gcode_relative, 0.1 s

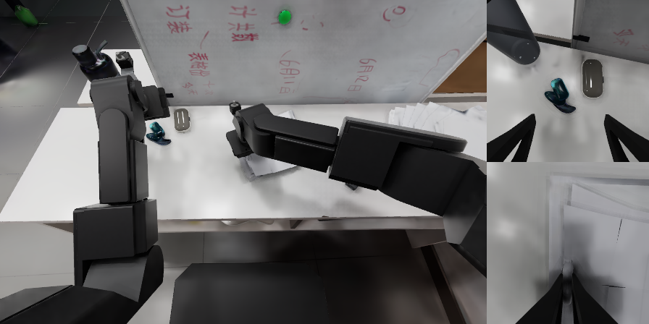R 557 14 32, 17 8 -98, 39 -92 0, 9. L 605 262 147, 55 12 -82, 22 -98 1, 74. Base. Camera 219 23 557, 50 0 -87, 0 -100 0

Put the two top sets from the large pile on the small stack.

T1 G91 G1 X-4.9 Y3.8 Z-3.0 A-0.2 B0.1 C0.9 S0.0
T2 G91 G1 X0.0 Y0.0 Z0.0 A0.0 B0.0 C0.0 S73.9
